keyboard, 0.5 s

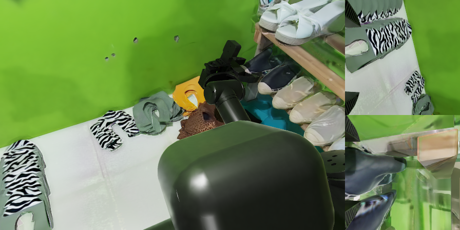R 326 659 799, 84 24 48, 50 -1 -87, 88. L -409 580 137, 3 58 81, 100 -2 -2, 94. Camera 805, 0 77 64, 100 0 0

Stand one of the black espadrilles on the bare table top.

R> d13 w6 x47
